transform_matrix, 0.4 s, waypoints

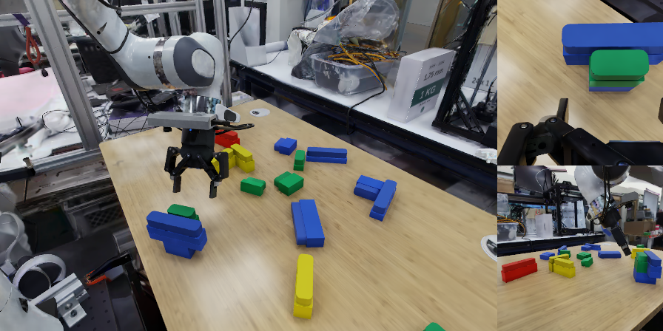R 372 96 103, -39 -34 -86, -62 79 -3, 88. Camera 224 -390 507, 43 71 -56, 83 -55 -5
matrix: -0.684 -0.617 -0.388 0.372 -0.515 0.786 -0.343 0.096 0.517 -0.035 -0.855 0.103; gripper: 0.088

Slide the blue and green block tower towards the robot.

matrix: -0.675 -0.613 -0.412 0.365 -0.522 0.790 -0.321 0.099 0.522 -0.001 -0.853 0.112
